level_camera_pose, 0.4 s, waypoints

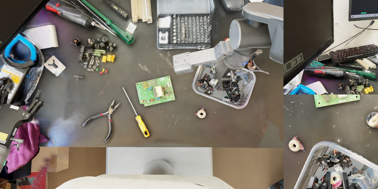R 165 823 159, -6 98 -18, -5 18 98, 21. L -335 700 112, 25 27 93, 97 1 -26, 70. Camera 855, -6 99 15, 100 6 0
R541706290494598482495518598021 L416675278525527593597501474070

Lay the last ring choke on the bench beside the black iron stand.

R544692292497599489481510598013
